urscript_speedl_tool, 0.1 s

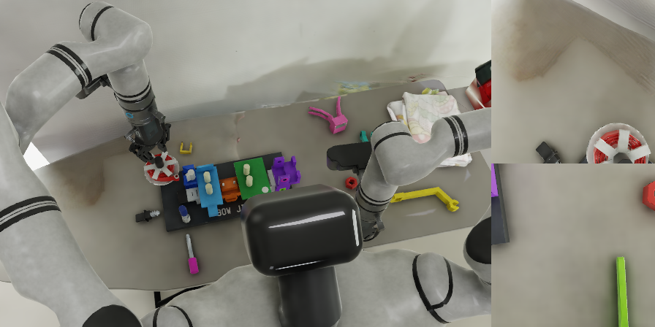R 224 853 278, 1 100 -9, 99 0 13, 12. L -180 727 420, -2 100 1, 61 0 79, 27. Camera 870, 0 88 48, 100 0 0

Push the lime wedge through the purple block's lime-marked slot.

speedl(in_tool([-0.006, -0.004, -0.067, 0.00, 0.00, 0.00]), a=5) # right
rq_move(255) # right
speedl(in_tool([0.000, 0.000, 0.000, 0.00, 0.00, 0.00]), a=5) # left
rq_move(140) # left
